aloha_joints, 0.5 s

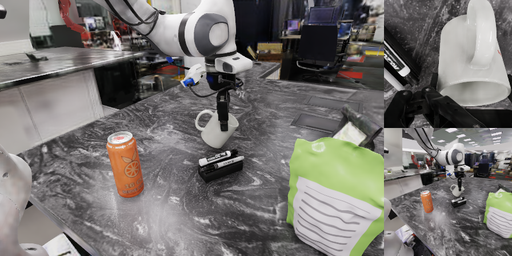R joints -28 3 27 -117 -4 124 58, 577 -26 89, 4 -4 -100, 85 52 2, 83. Camera 42 -375 402, 66 60 -46, 66 -75 -4
[-0.494, 0.058, 0.475, -2.042, -0.078, 2.159, 1.011, 0.93]

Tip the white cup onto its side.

[-0.566, 0.363, 0.438, -1.646, 0.179, 1.784, 0.915, 0.47]
